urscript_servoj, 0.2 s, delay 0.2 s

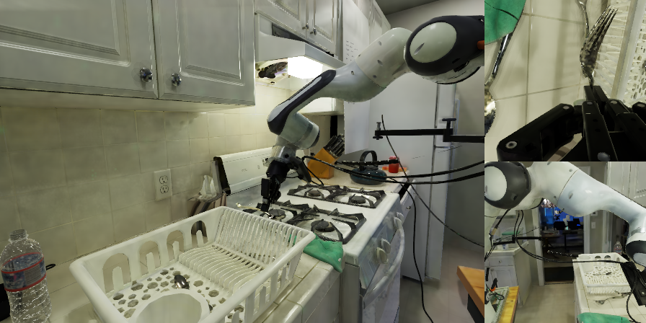R joints -27 42 3 -85 38 112 -36, 666 -155 114, 11 61 -79, 8 78 62, 6. Camera 397 534 385, 44 -88 -15, -89 -45 -3
servoj([-0.4728, 0.7252, 0.0511, -1.4777, 0.6567, 1.9484, -0.6300])
rq_move(238)

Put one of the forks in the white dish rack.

servoj([-0.3428, 0.4947, 0.0376, -1.7144, 0.6096, 2.0761, -0.4622])
rq_move(255)
